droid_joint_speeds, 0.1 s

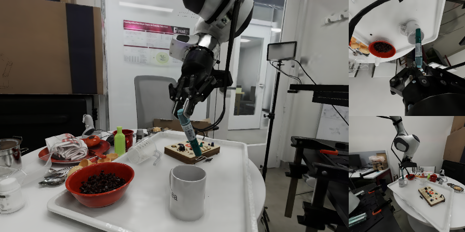R joints -35 16 34 -137 51 139 -117, 481 109 238, 2 63 -77, -95 25 18, 21. Camera 338 484 307, 39 -90 -19, -92 -40 3

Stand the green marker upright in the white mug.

[-0.06, 0.16, 0.07, -0.02, 0.18, -0.17, -0.72, 1.00]
